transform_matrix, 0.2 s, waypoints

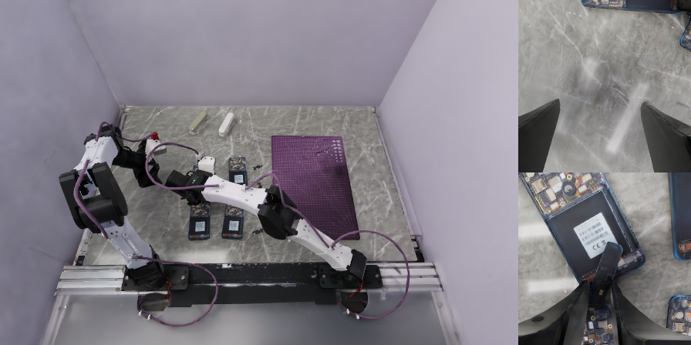R 301 169 22, 66 -7 -75, -9 -100 1, 24. L 348 341 91, 27 -63 -73, -91 -41 1, 86. Camera -181 10 954, 52 -3 -85, -1 -100 3
right matrix: 0.750 -0.088 0.655 0.301 -0.060 -0.996 -0.065 0.169 0.659 0.010 -0.752 0.022; gripper: 0.024
left matrix: 0.306 -0.912 0.274 0.348 -0.660 -0.411 -0.629 0.341 0.686 0.012 -0.727 0.091; gripper: 0.086

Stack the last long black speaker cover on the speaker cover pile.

right matrix: 0.751 -0.087 0.654 0.300 -0.053 -0.996 -0.072 0.167 0.658 0.019 -0.753 0.023; gripper: 0.000
left matrix: 0.306 -0.912 0.274 0.348 -0.659 -0.411 -0.630 0.341 0.687 0.013 -0.726 0.091
